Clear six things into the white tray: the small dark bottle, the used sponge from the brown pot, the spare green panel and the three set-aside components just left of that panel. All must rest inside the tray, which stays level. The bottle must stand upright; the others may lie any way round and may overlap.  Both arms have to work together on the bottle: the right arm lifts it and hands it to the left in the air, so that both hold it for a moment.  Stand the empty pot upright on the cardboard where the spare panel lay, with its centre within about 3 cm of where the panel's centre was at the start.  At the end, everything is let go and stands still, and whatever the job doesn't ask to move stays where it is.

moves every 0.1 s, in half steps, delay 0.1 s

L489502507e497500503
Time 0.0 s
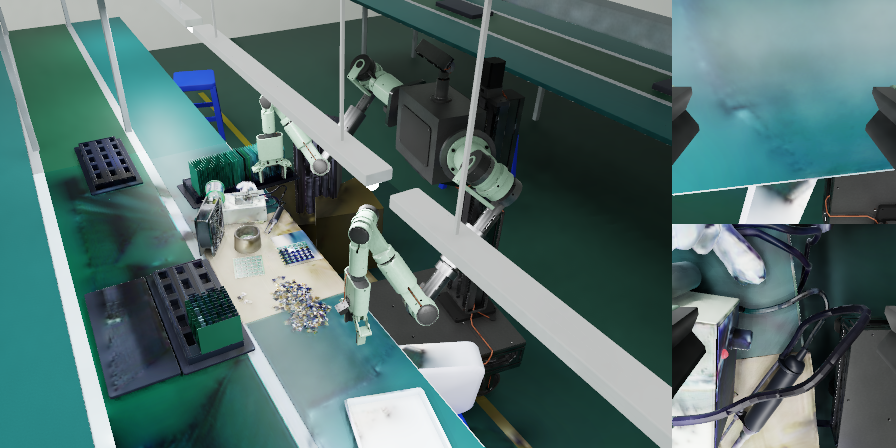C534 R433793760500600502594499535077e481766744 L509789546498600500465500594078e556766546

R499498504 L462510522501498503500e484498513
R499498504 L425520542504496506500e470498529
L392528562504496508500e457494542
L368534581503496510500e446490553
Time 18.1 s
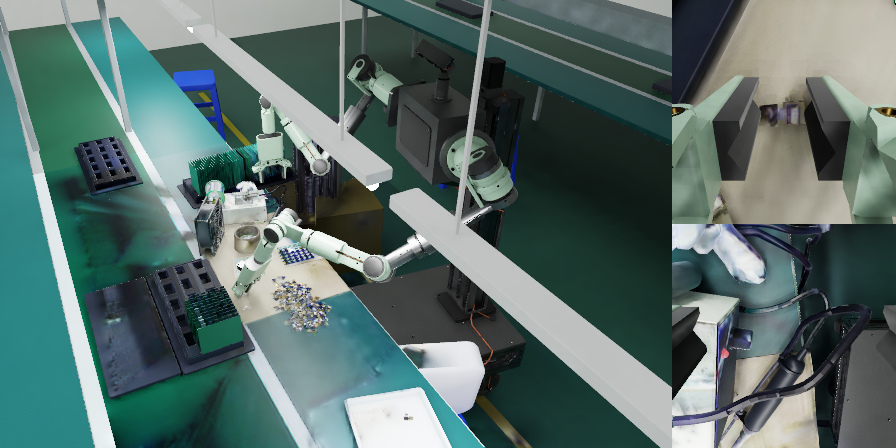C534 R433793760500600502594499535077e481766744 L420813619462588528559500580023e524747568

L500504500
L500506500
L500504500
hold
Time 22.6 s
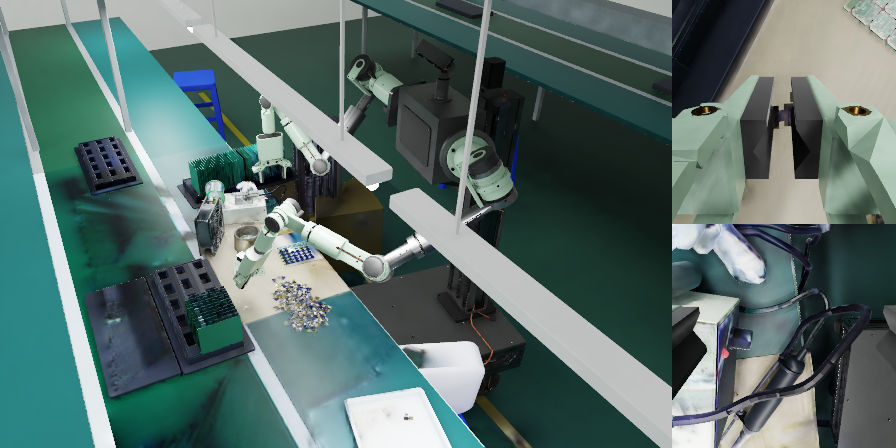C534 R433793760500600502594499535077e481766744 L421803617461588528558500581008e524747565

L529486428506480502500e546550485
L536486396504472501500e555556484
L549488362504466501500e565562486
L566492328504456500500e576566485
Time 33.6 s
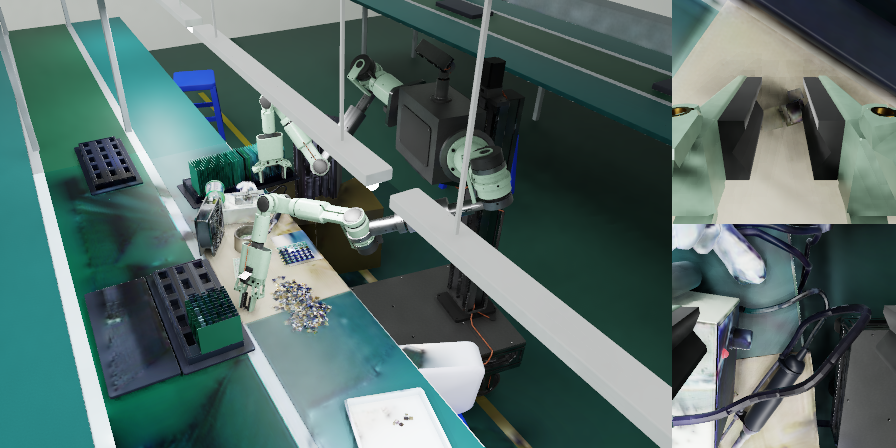C534 R433793760500600502594499535077e481766744 L425814600480591464413500549021e510728595

L499504502
L501506503
L499504502
L499504502
L502506501
L500506500
L499504502
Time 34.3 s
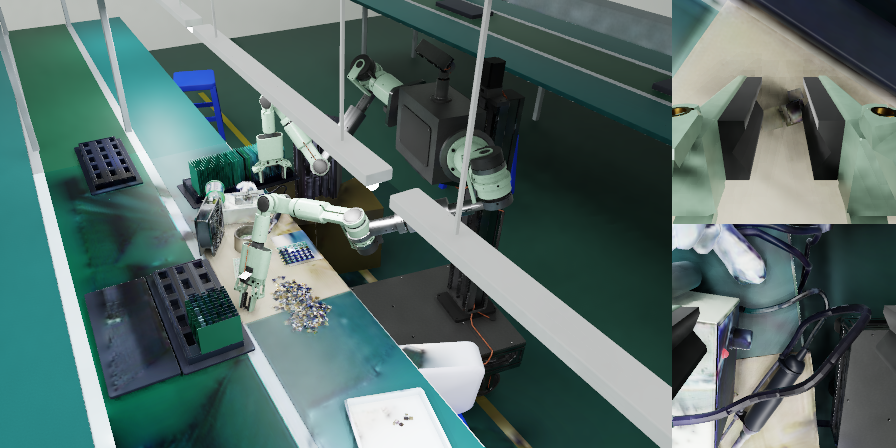C534 R433793760500600502594499535077e481766744 L425814600480591464413500549021e510728595

L501506503
L499504502
L499504502
L501504503
L501506503
L499506502
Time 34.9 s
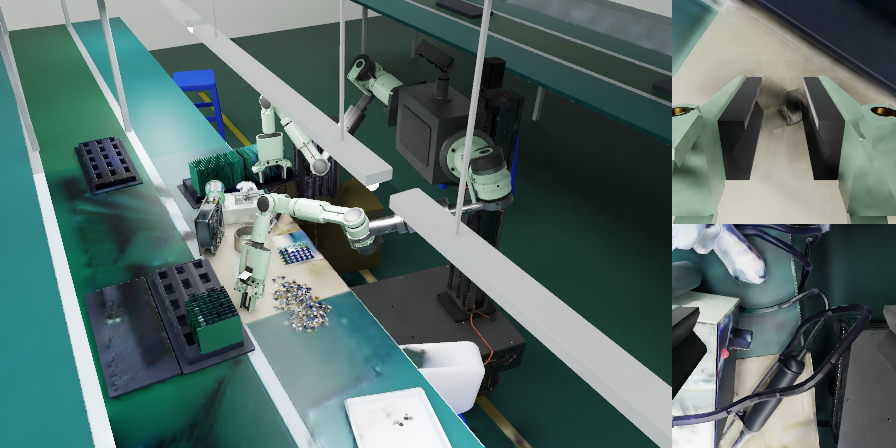C534 R433793760500600502594499535077e481766744 L425814600480591464413500549021e510728595

L499504502500500500495
L500506500500500500495
L499504502500500500495
L504508500501500498495
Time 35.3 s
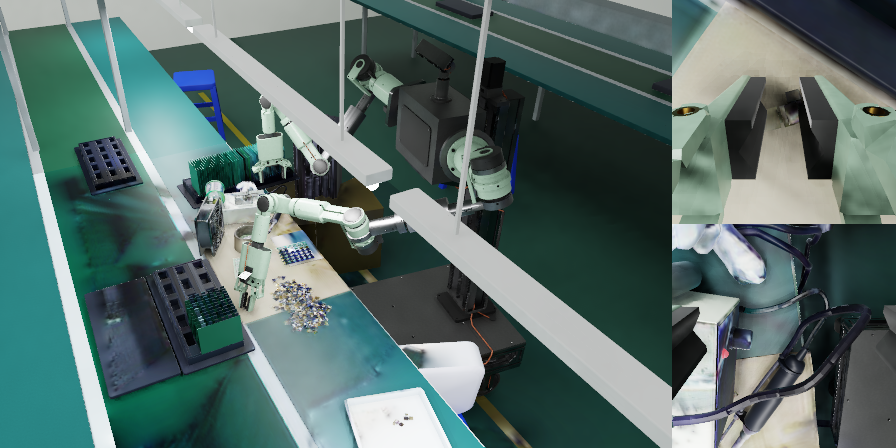C534 R433793760500600502594499535077e481766744 L425814600480591464413500548017e510728595

L504502501500500500495
L502504501500500500495
L502504501501500498495
L502502501503500499495
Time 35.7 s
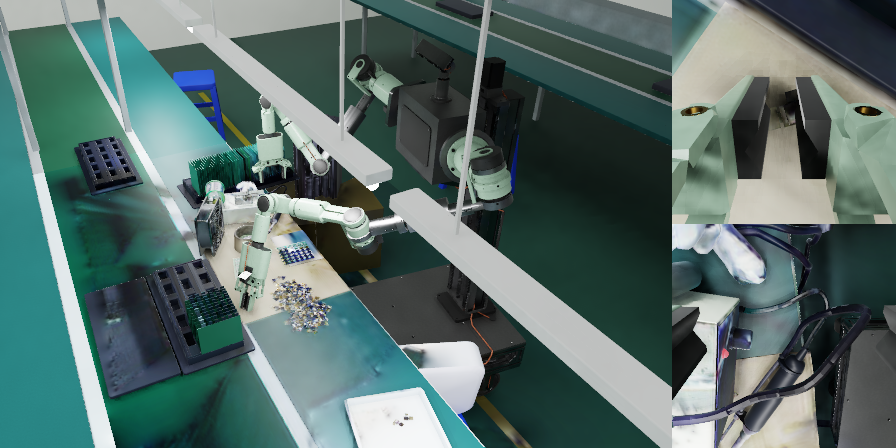C534 R433793760500600502594499535077e481766744 L425814600480591464413500549013e510728595

L502502501502500501495
L503504499500500500495
L502504501500500500495
L502504501500500500495
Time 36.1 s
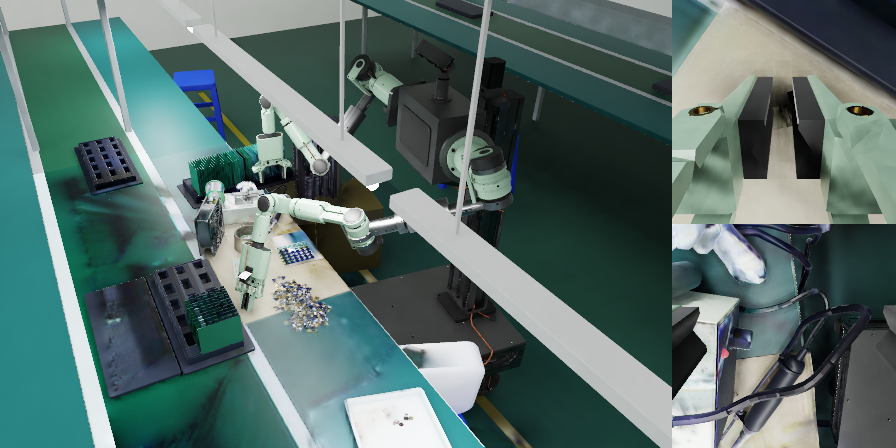C534 R433793760500600502594499535077e481766744 L425814600480591464413500549010e510728594

L502504501500498500509
L501504503
L502502501
L502502501
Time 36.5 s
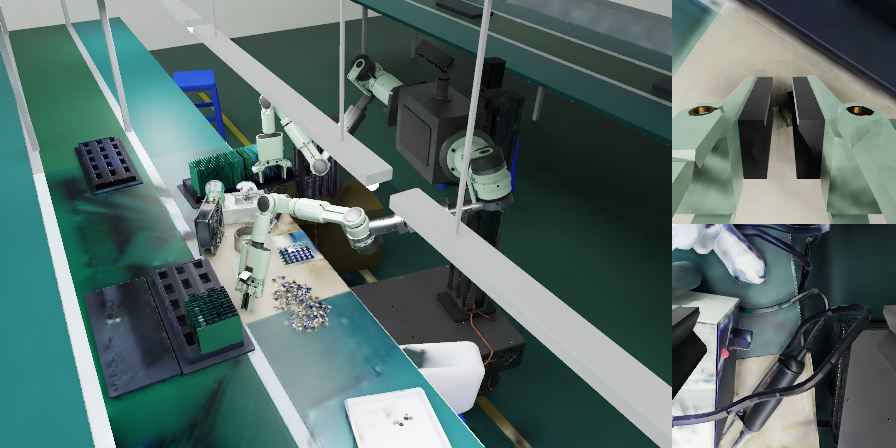C534 R433793760500600502594499535077e481766744 L425814600480591464412500548010e510728595

L502504501
L501504503
hold
hold
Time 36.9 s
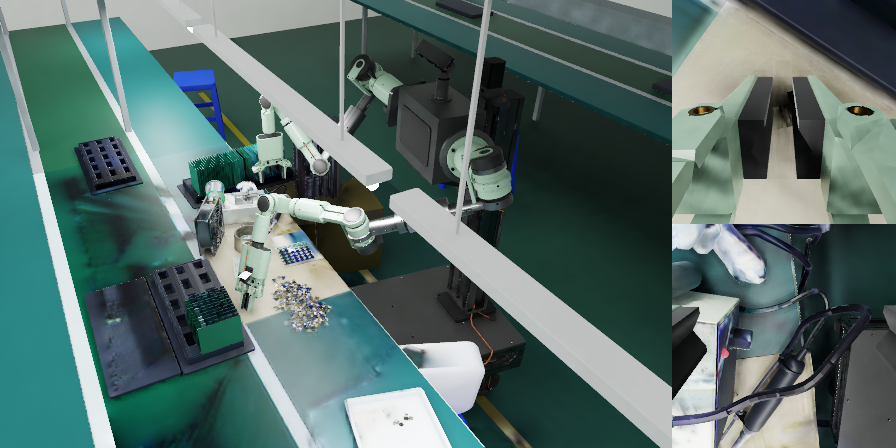C534 R433793760500600502594499535077e481766744 L425814600480591464412500548010e510728595

hold
hold
L502504501
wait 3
L501492503
L502478501
L502482501
L500480500
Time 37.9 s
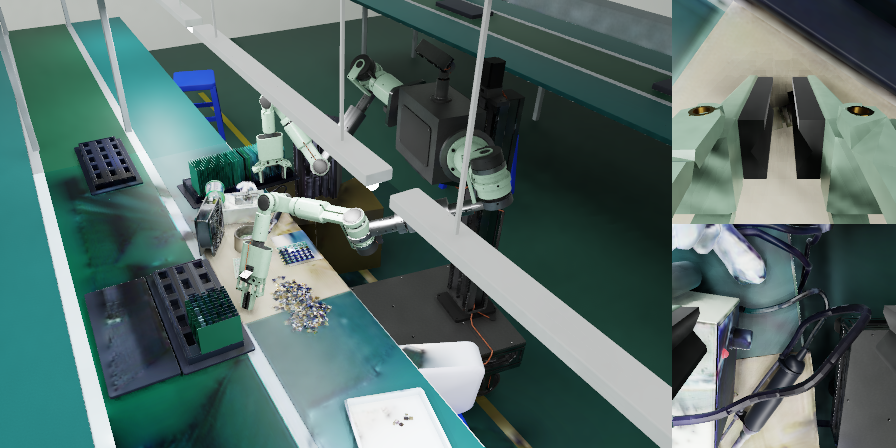C534 R433793760500600502594499535077e481766744 L426813600480591464412500548010e510727593

L500474500
L499472497
L499472497
L500472500e490476486
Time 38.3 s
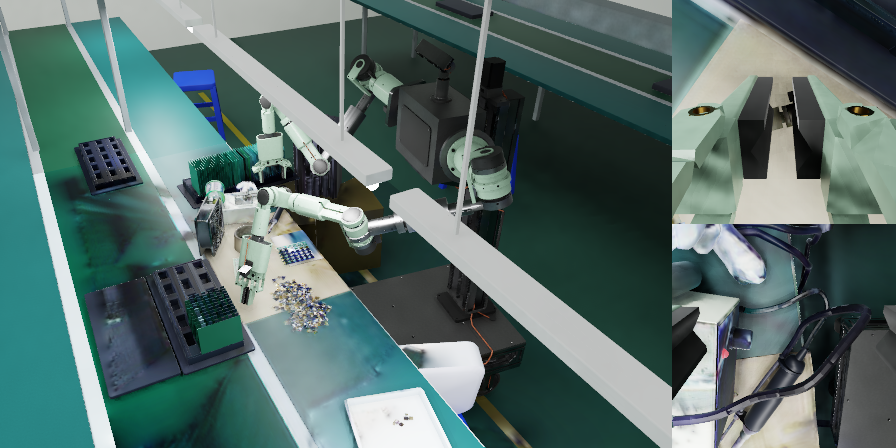C534 R433793760500600502594499535077e481766744 L426807600480591464412500548010e509725591

L500484500e493480489
L499494497
hold
hold
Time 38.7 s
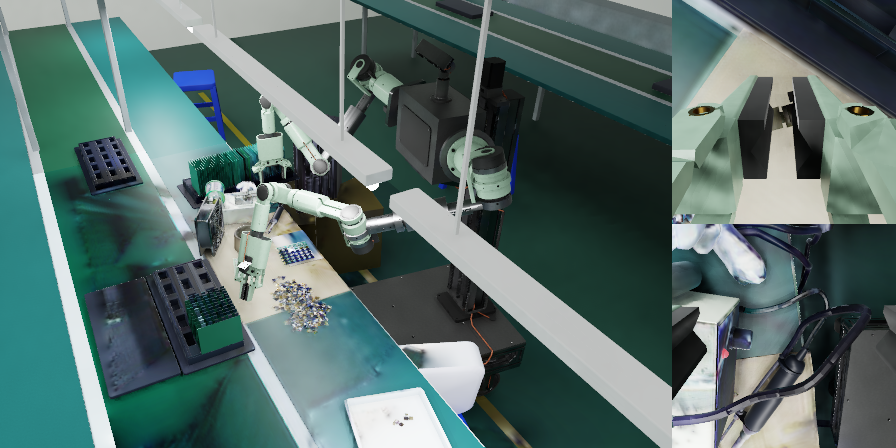C534 R433793760500600502594499535077e481766744 L426804600480591464412500548010e508722590

hold
L502502501501502498500e501500498
L506504502503504497500e502506494
L511508504504508495500e505514487
L517512506505512491500e506520483
L521512506508514490500e510526478
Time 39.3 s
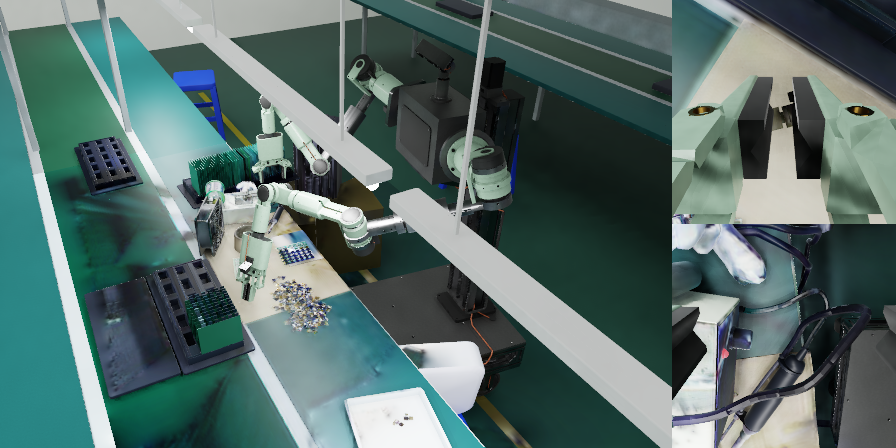C534 R433793760500600502594499535077e481766744 L428805601482593467415501552010e509724587

L525512503510516491500e514534469
L526510499512518492500e518538464
L524506492512518492500e523542462
L524502481513518494500e527546461
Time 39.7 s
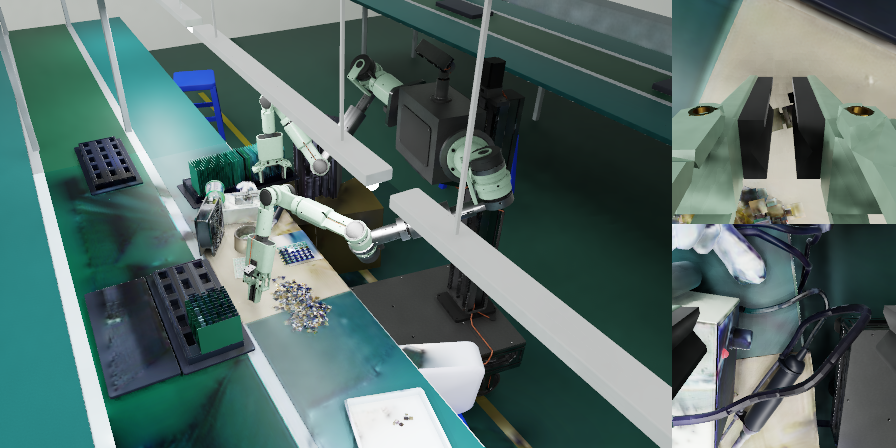C534 R433793760500600502594499535077e481766744 L432807602484596477422502563010e512732581

L524498470514518497500e533552457
L524496451511516498500e538554456
L526492435511512500500e542554456
L529490417512508502500e548558456
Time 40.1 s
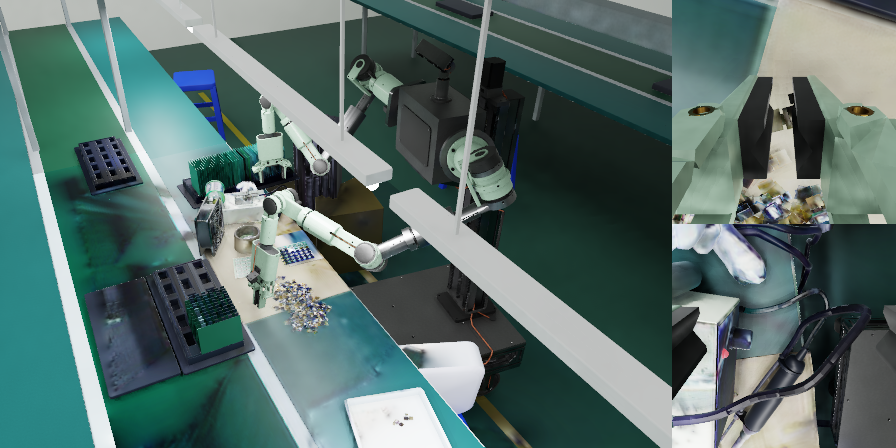C534 R433793760500600502594499535077e481766744 L437805594484598488432498573010e519742572

L535488395509506503500e552558457
L543490377507502505500e556556459
L555494363504498506500e560554460
L570496351502494505500e563552462
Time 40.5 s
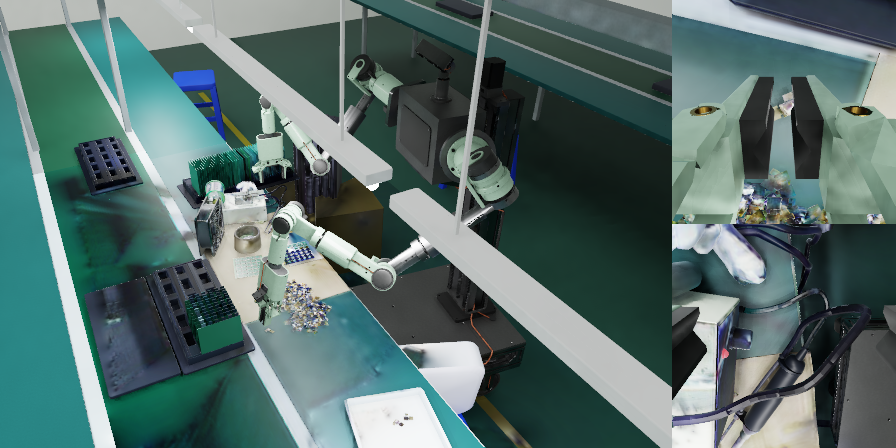C534 R433793760500600502594499535077e481766744 L444803573480598494435491576009e529753564

L587500340501488503500e564548466
L603502338499486502500e564544471
L619506341498484499500e565540473
L632508351496482499500e565536475
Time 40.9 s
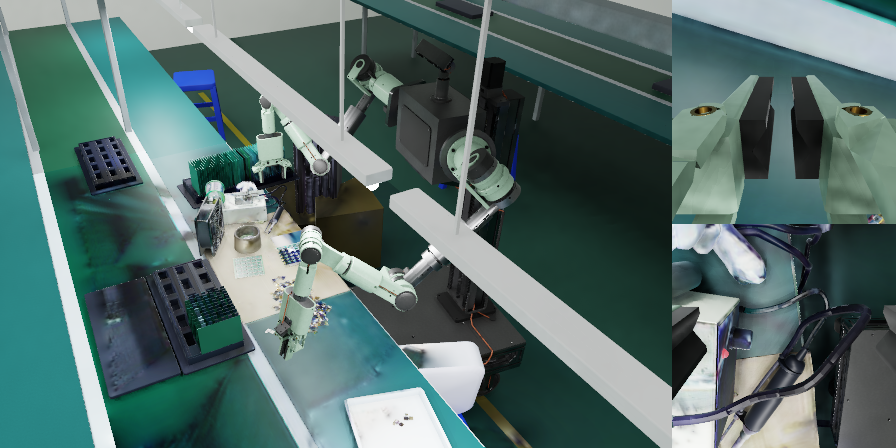C534 R433793760500600502594499535077e481766744 L465802535478597492430489570009e544764556

L641508362497482497500e563534479
L647510375498482495500e560528482
L644508393497480497500e557524485
L639508413498482495500e552522487
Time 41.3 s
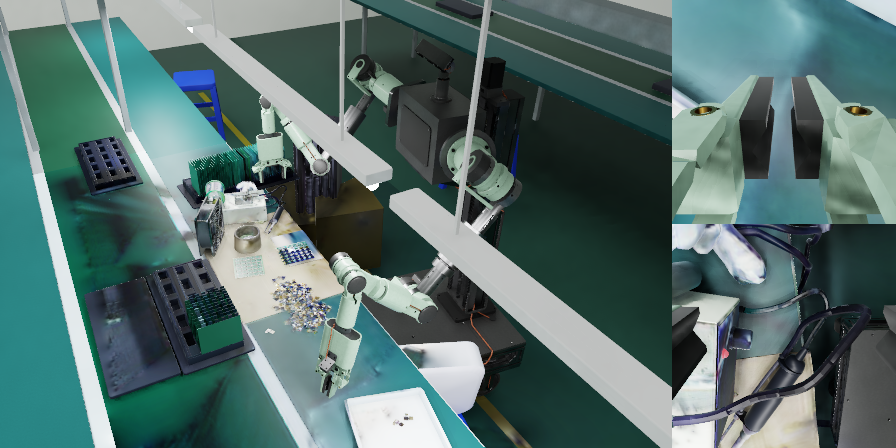C534 R433793760500600502594499535077e481766744 L495803506481597487420493560009e557771552

L629506428496484494500e545516489
L612504446498486495500e539514493
L591502461500488496500e528510493
L567500474499492497500e521506495
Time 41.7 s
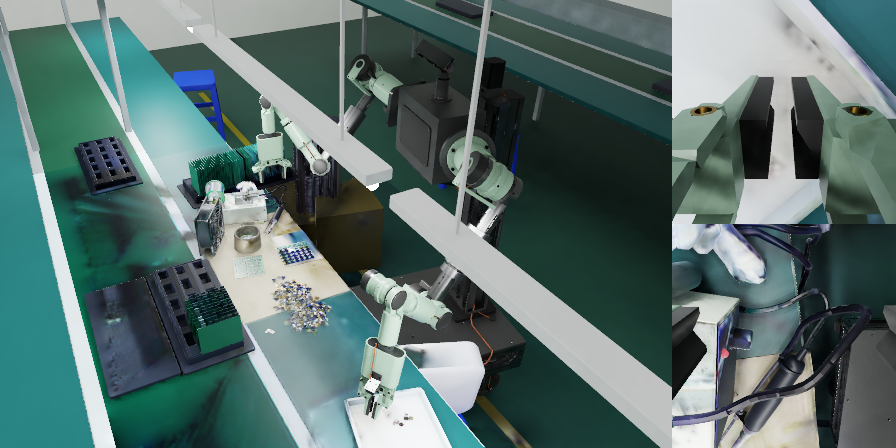C534 R433793760500600502594499535077e481766744 L521804491487598483414497551009e566774550

L537502486e513504499
L512502496e504502500
hold
hold
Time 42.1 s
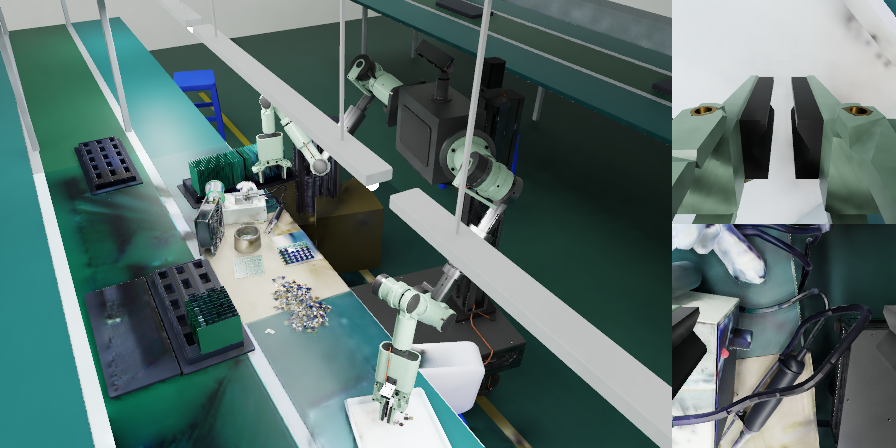C534 R433793760500600502594499535077e481766744 L529804488488598482412498548009e569775550

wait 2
L500512500
L500524500
L500516500
L500518500
L500524500
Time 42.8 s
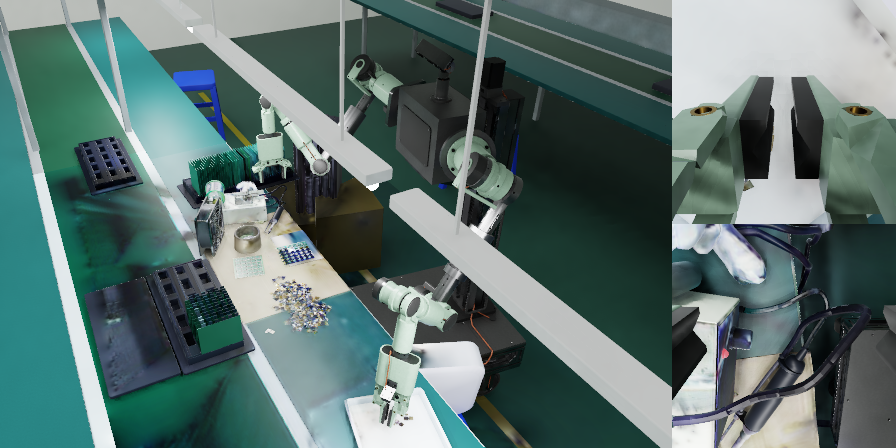C534 R433793760500600502594499535077e481766744 L529808488488598482412498548009e570776551

R500500500500500500489e502494488 L502520501
R500500500500500500489e503494486 L500512500
R501488498500500500472 L499506502500500500514
R500476500500500500481 L499502502500500500511
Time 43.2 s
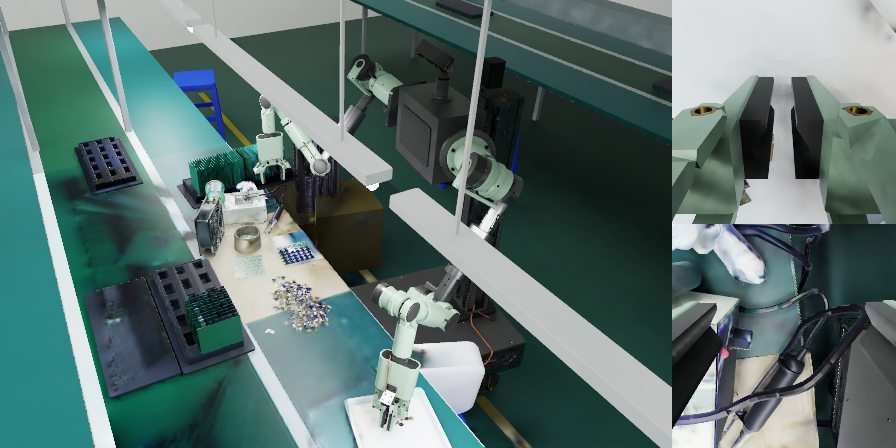C534 R433793760500600502594499535061e480765743 L529811488488598482412498548010e572778552

R499484502500500500490 L500500500500500500508
R499484502500500500484 L500492500
R500476500500500500484e486480480 L500482500
R498472499500500500488e486476475 L500480500
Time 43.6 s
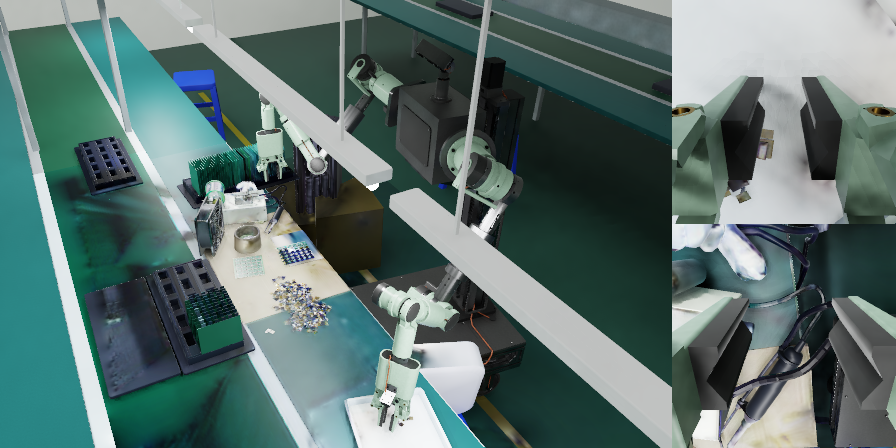C534 R433788760500600502594499535032e478763743 L529811489488598482412498548019e572778552

R499472497 L498480499
R500484500 L498488499
R499486502 L498484499
R500478500e491476471 L500476500
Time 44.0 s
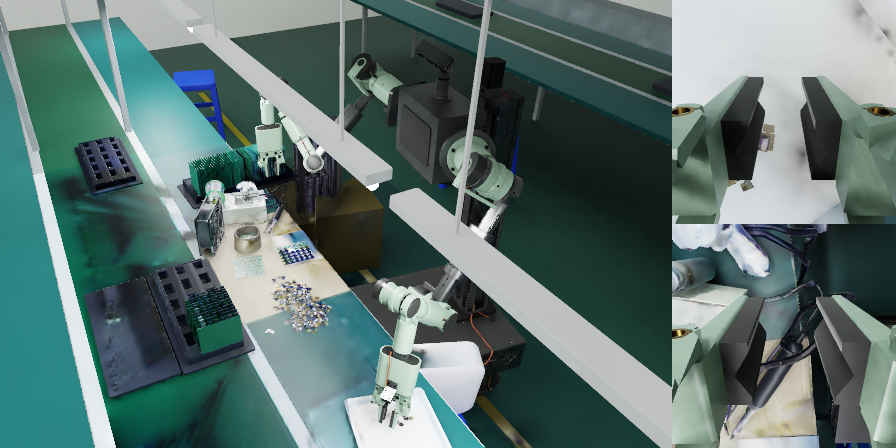C534 R432784760500600502594499535025e475760741 L529807489488598482412498548019e570776551

R500474500e492470465 L500472500
R501476498 L500472500
R500476500 L498472499
R500482500 L498480499
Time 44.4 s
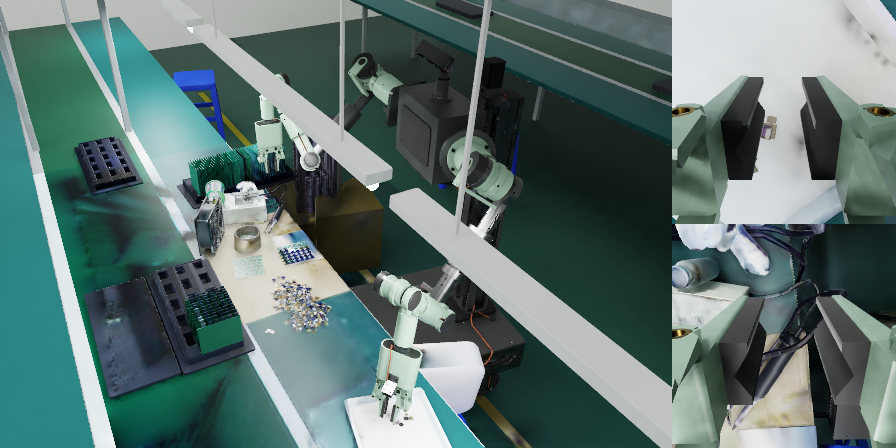C534 R432779760500600502594499535025e472756737 L529801489489598482412498548019e568774548

R500494500e503484475 L498492499
Re507488475
hold
hold
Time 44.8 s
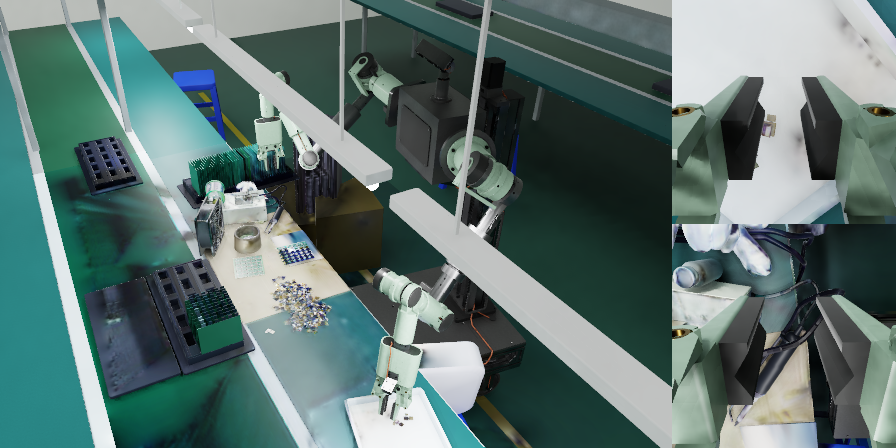C534 R432777760500600502594499535025e471753735 L529800488488598482412498548019e567773547

hold
L492500504e496498500
L469504514e490498505
L440508529499500497500e481496512
L415510545e470494517
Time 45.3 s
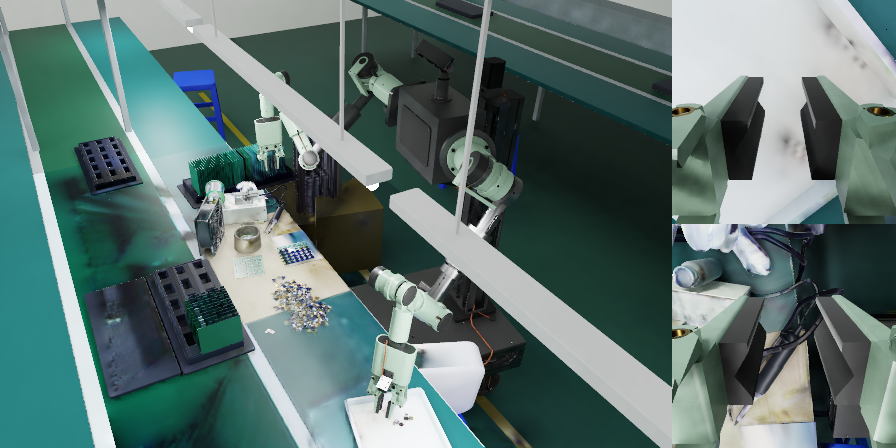C534 R432777760500600502594499535025e471753735 L524800490489598482412499548019e565773548

L392512562498504499500e462492522
L376514580496504499500e455490528
L368514598496504499500e450488532
L364514614494504500500e447484538
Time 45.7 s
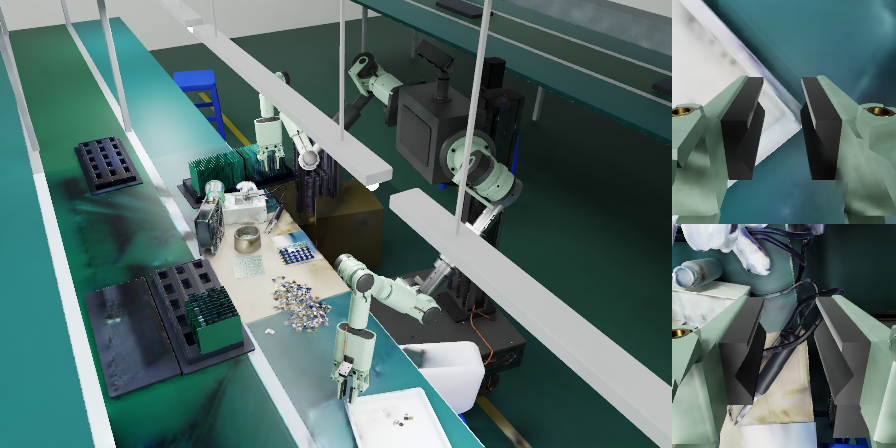C534 R432777760500600502594499535025e471753735 L500803505490597480413501548019e557771553

L365514627491504501500e446482542
L375514637490502503500e445480546
L386512639488502504500e446478548
L398510637488502504500e448476549
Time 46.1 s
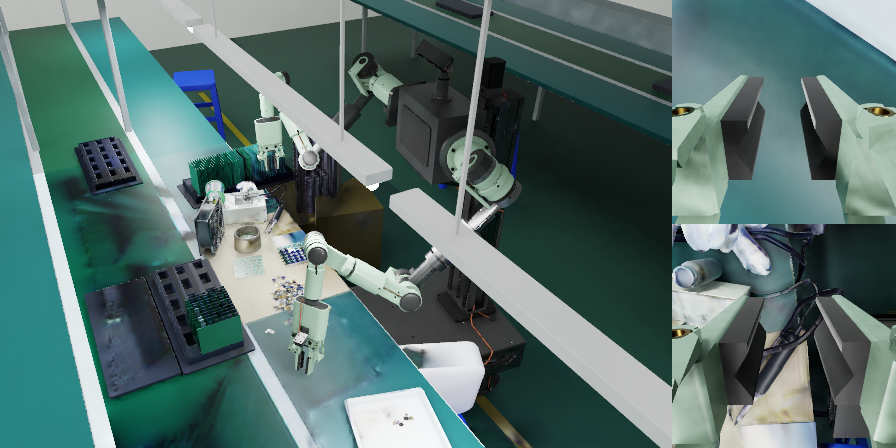C534 R432777760500600502594499535025e471753735 L475806529489596475413502548019e547768561

L413510632487500506500e451474550
L425506622486500510500e458476549
L438506609488500510500e464478544
L453504591490500509500e470480540
